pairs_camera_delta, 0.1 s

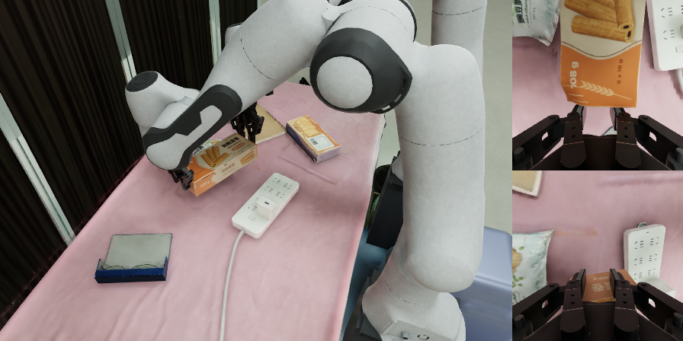R -29 -95 1104, 5 89 45, 72 28 -63, 32. L -202 27 970, 8 63 77, 72 50 -48, 32. Camera 827, 0 -72 -69

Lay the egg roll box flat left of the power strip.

R: position x=-4 y=-1 z=-5 rotation rx=+1.6 ry=-0.4 rz=+0.4 | L: position x=+16 y=-3 z=+4 rotation rx=+0.0 ry=+0.7 rz=-2.8
